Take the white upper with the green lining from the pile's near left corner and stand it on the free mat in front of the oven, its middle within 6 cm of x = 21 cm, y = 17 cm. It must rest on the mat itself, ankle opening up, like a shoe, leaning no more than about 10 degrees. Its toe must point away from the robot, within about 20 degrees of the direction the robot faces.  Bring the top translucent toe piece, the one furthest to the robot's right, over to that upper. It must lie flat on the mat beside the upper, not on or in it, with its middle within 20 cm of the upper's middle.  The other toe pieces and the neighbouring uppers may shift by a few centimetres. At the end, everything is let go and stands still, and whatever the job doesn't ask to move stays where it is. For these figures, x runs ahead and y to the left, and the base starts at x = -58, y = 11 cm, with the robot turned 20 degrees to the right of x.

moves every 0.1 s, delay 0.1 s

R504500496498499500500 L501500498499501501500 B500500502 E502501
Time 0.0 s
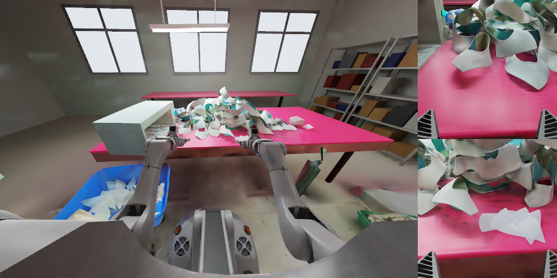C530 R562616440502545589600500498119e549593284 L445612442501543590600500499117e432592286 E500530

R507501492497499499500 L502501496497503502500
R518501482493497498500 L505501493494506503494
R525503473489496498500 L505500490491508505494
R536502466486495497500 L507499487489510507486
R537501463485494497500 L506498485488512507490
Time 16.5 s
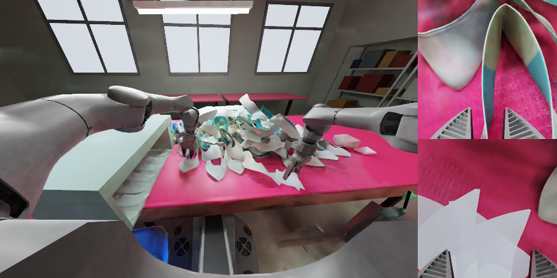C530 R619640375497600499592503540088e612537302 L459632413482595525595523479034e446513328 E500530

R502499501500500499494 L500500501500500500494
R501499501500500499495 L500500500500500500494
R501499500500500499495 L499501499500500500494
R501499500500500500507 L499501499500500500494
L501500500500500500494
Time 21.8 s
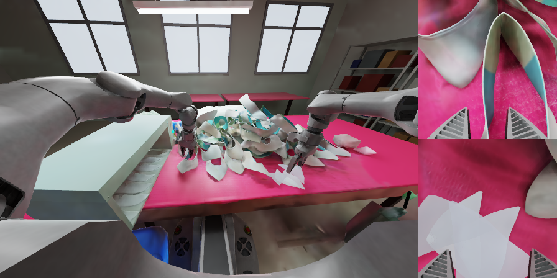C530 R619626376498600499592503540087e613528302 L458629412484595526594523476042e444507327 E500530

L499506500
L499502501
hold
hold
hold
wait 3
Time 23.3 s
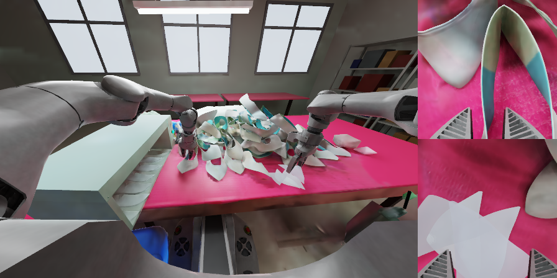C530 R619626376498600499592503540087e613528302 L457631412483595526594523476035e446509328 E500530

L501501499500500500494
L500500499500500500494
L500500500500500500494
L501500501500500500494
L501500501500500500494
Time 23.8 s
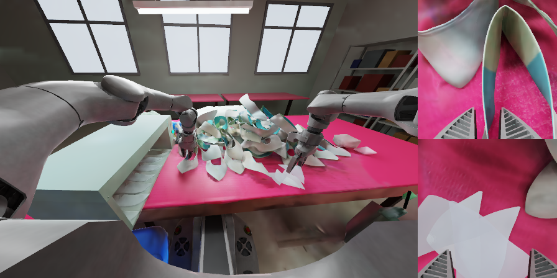C530 R619626376498600499592503540087e613528302 L457631412483595526594523476025e445509328 E500530

L500500499500500500494
L499500499500500500494
L500500500500500500494
L501499501500500500494
L500500501500500500494
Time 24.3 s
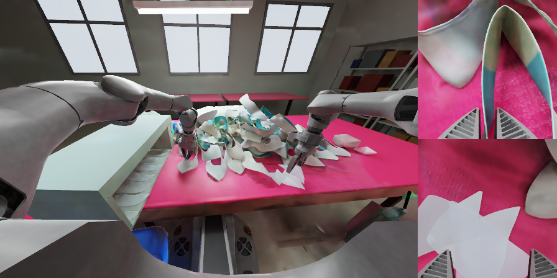C530 R619626376498600499592503540087e613528302 L457631412483595526594523476016e445509328 E500530

L500501499500500500495
L500501499500500500495
L500500500500500500495
L501500501500500500495
L501500501500500500495
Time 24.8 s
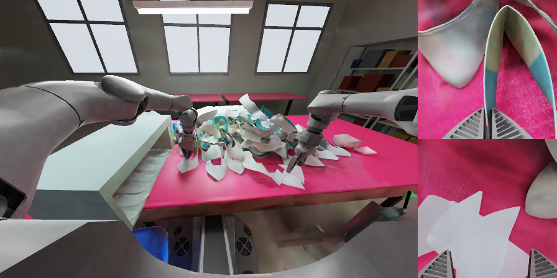C530 R619626376498600499592503540087e613528302 L457631412483595526594523476004e445509328 E500530

hold
hold
hold
hold
L499500500500500500507
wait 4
L500494498
L499489497
L498477496
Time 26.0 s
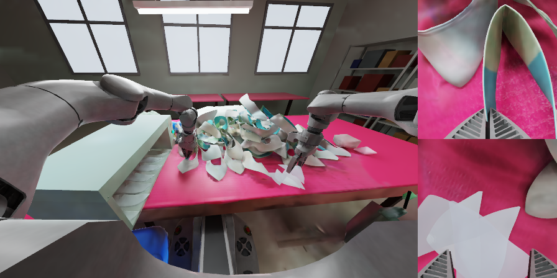C530 R619626376498600499592503540087e613528302 L457631412483595526594523475001e445507327 E500530

L496469494
L496473495
L497480497
L499490498
L500496499
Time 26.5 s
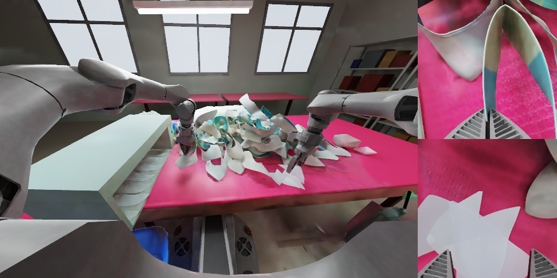C530 R619626376498600499592503540087e613528302 L456620409483595526594523476001e439500326 E500530

hold
hold
hold
R498499499 L500498494500503500500
R495498497 L499498488500505500500
R488495493 L497495476500511499500
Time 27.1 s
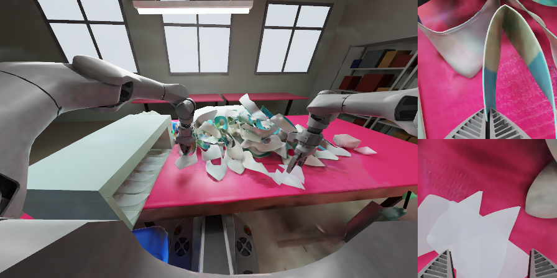C530 R619626375498600499591502540087e614527302 L456620407484595526593523473001e435498324 E500530

R483492492 L496494466501516499500
R479490489 L498492460501522499500
R478490487e506485493 L500492459500525499500
R477489487e505476493 L502494466499526499500
R478483493 L503497476500525500500
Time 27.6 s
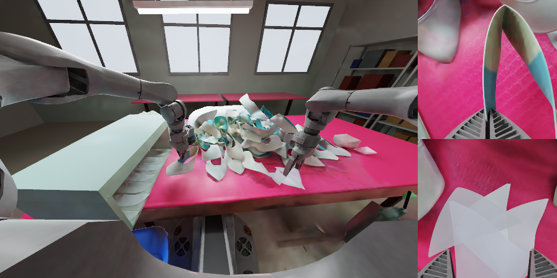C530 R609625368497600497592504540087e616525299 L456617390495595530578523442001e415491316 E500530

R475482496503499500500 L504500484500526500500
R477487489 L506501487499527500500
R477489491501499499500 L506501489499526500500
R475490494501498499500 L506501490499526500500
R473494495500496500500 L509500491500527499500
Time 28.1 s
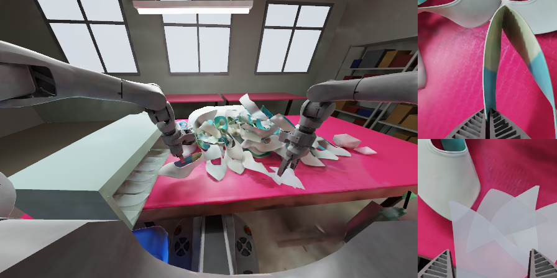C530 R597619363498600499592503540087e617516297 L458617383508595529542523412001e404491310 E500530

R473497496500496500500 L510498492500528499500
R471499497500496500500e493483507 L510498493500527499500
R469499499500495500500e491479508 L509498495500527499500e491502493
R468493505502495499500 L506500495500527499500e490507495
R469496502502495499500 L501505495500527499500
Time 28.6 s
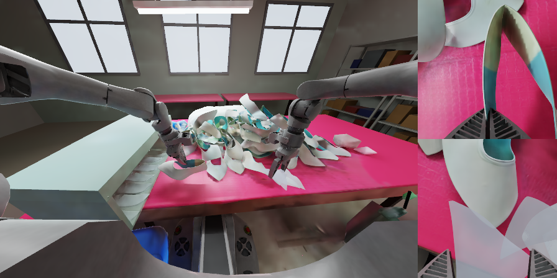C530 R583619361498600498589503546087e614511300 L462617380522595522495523403001e400490306 E500530

R470499499501495500500 L498507495500527499500
R469499499500496500500e487482511 L497507497500526499500
R469500499500496500500e484479512 L496509497499527500500
R468496503502495500500 L495510496499528500500
R468497500501495500500 L496510496500527500500
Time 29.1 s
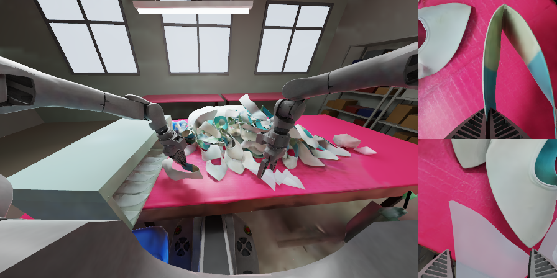C530 R568619360498600498586503552087e608504305 L461620378530595509451524416001e400494307 E500530

R469499498500495500500 L496510495500527500500
R468499498500495500500 L496510495499528501500
R467500498500495500500e481487512 L495511495499528501500
R467500498500495500500e479487512 L496512495499526500500e521524521
R468499498501495500500 L496513494499523500500e522525519
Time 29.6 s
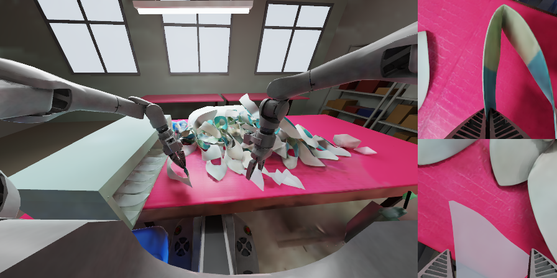C530 R553619359498600498582503558087e600500311 L459623377531595495418524449001e408501316 E500530

R469499498501495500500 L496518493499516501500
R468498499500495500500 L498517495499511501500
R470499498500496500500 L500513498499506500500
R473500498500497500500 L500512498
R480500499 L500508499
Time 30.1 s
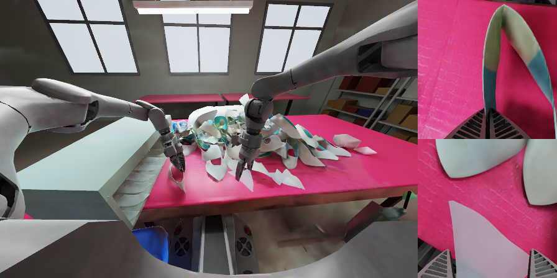C530 R539618358499600498578502563087e592497316 L458629376529595488408524468001e415510322 E500530

R486500501501498501500 L500505499
R492499501 L499502500
R495499500e496496501
R497499501e496496501
hold
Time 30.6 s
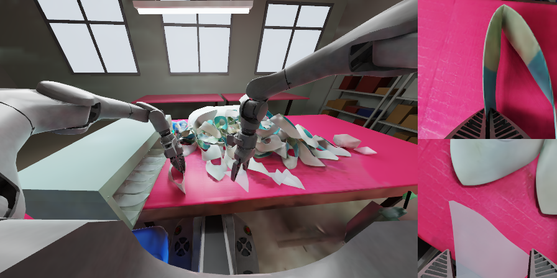C530 R534618358498600498576503564087e589496317 L458630376529595487408524468001e416511322 E500530

hold
hold
hold
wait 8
R495501500 L500500500500500500518
R490502501 L500500500500500500518
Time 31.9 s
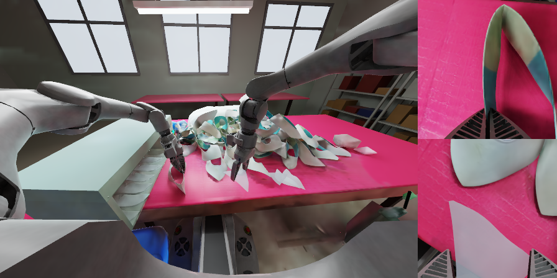C530 R534618358498600499576502565087e588496317 L458631376529595487408523468003e416511322 E500530

R477504502 L499496500500500500530
R466506503 L498491501500500500522
R454507504 L494480501500500500512
R450508504 L491471500
R447509504 L488467492
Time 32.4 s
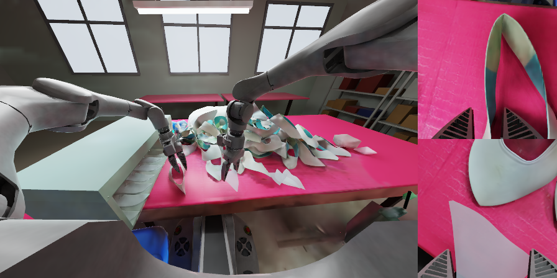C530 R520620360498600499576502564087e577497322 L457626376529595487408524468032e414508321 E500530

R445509504 L487466485
R446510503 L486468475
R449511501 L487469468
R454515500 L487472467
R458520500499498500500 L488474469
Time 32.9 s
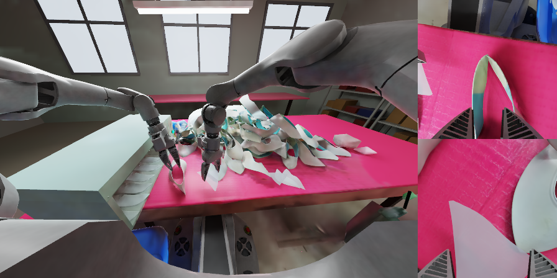C530 R496625364498600500577501564087e556505326 L451611364529595487408523469032e403497311 E500530

R467525498 L491482478
R473527497 L495488487e493485484
R482525497e482535498 L497495494e501486494
R488523496e488531498 L502493501
R495518495 L502496500
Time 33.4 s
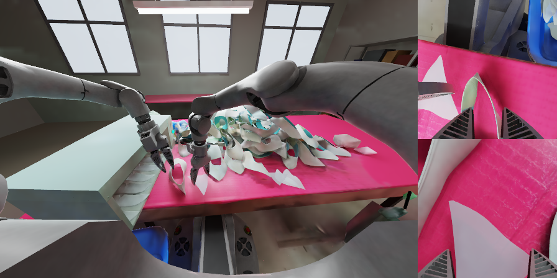C530 R484636366498600500575501566087e542519326 L447605356528595487408523468032e396491302 E500530

R497511495 L501499498
R496505496 L501500498
R496503497 L501500498e505493501
R497501498 Le505493501
R497500498 L501497502
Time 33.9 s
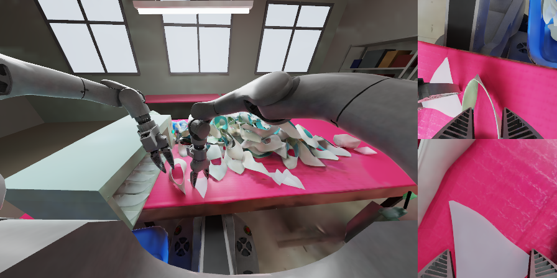C530 R483640365499600499575501566087e541524326 L447605356529595487408523468032e396489302 E500530

R497500498
R497500498 L499502500
R497500498
hold
hold
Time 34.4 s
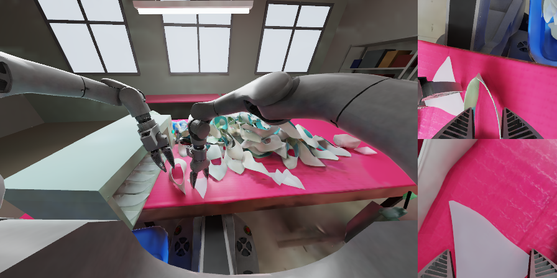C530 R483640364498600499575502566087e541524326 L448605356529595487408523468032e397489302 E500530

hold
hold
R500500500500500500514
R500500500500500500513
R500500500500500500509
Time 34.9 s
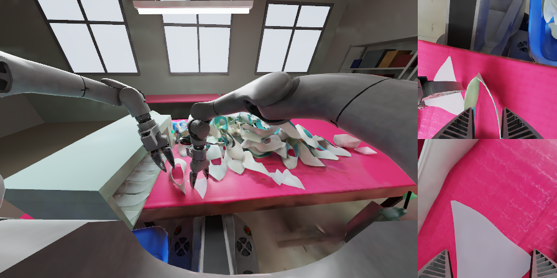C530 R483640364498600499575502566094e541524326 L448605356529595487408523468032e397488302 E500530

hold
hold
hold
R500496500
R500491500
R503479498
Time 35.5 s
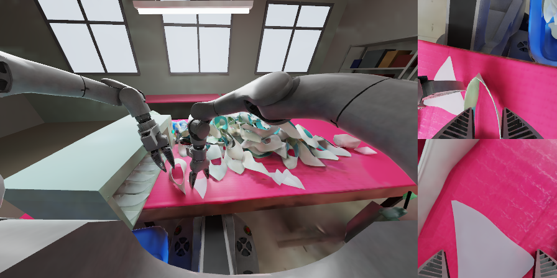C530 R482639364498600499576502565098e542523326 L448605356529595487408524468032e397488302 E500530

R507470496
R514463492500497500500
R520461487501495500500e530462502
R524463484501494500500
R526466482501494500500
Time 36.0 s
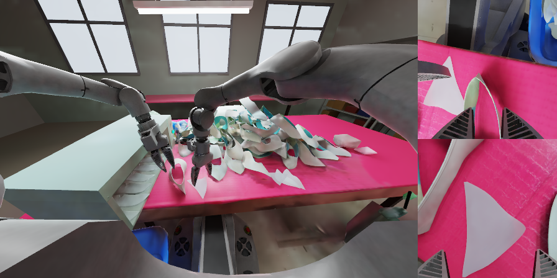C530 R487625358498600498572503569098e550510327 L448605356529595487408524468032e397488302 E500530

R521475488501496500500
R514483494
R507492499
R503496500
R501498501
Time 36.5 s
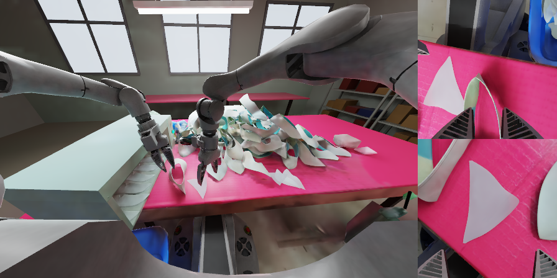C530 R494616352498600498569503572098e560501325 L448605356529595487408524468032e397488302 E500530

hold
hold
hold
hold
hold
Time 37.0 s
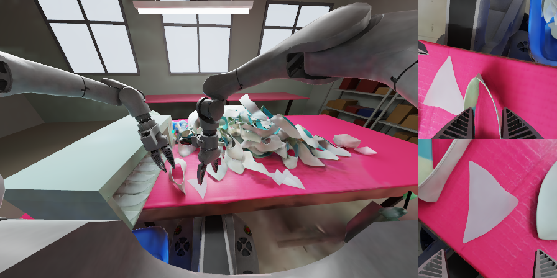C530 R494616353498600498569503572099e560500325 L448605356529595487408524468032e397488302 E500530

hold
hold
hold
hold
hold
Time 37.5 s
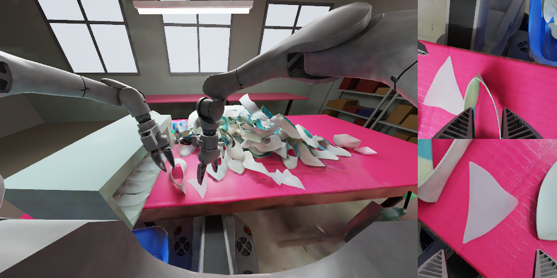C530 R494616353498600499569502572099e560500325 L448605356529595487408524468032e397488302 E500530

hold
hold
hold
hold
hold
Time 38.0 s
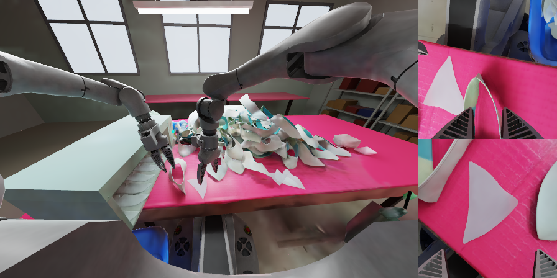C530 R494616353498600499569502572099e560500325 L448605356529595487408524468032e397488302 E500530

done
